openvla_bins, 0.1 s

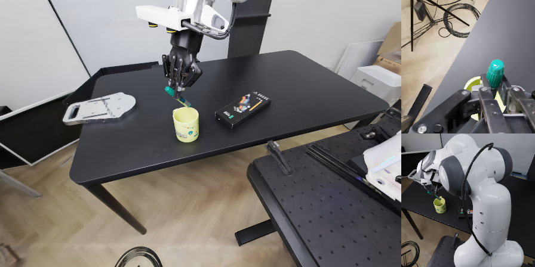R -71 -113 458, -28 84 46, -71 -50 49, 17. Camera 454, -1 -68 -73

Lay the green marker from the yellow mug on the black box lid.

135 125 130 132 131 125 0
